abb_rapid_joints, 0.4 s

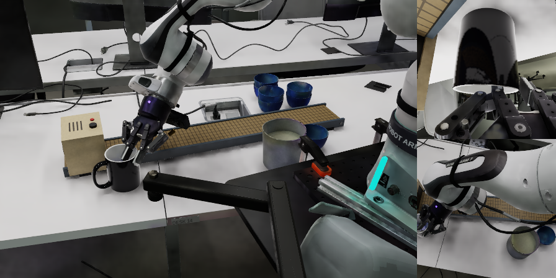R joints -5 72 37 -93 18 135 -128, 439 415 91, -50 61 -61, -77 -64 0, 29. Camera -384 528 667, 79 -30 -54, -36 -93 0
MoveAbsJ [-5.1,72.2,36.6,-92.9,17.7,134.6,-128.3], vmax, fine, tool0;
g_MoveTo 29.2;

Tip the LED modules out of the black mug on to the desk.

MoveAbsJ [-5.2,71.9,36.5,-93.5,17.4,134.9,-128.2], vmax, fine, tool0;
g_MoveTo 30.0;
